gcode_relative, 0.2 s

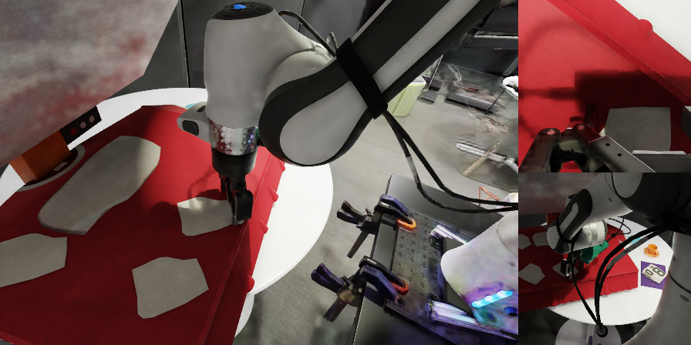R 501 164 116, 1 0 -100, -76 65 -1, 78. Camera 327 446 526, 29 -67 -69, -87 -48 10

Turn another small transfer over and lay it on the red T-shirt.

G91 G1 X7.6 Y-21.8 Z13.0 A0.7 B0.4 C-5.8 S76.5
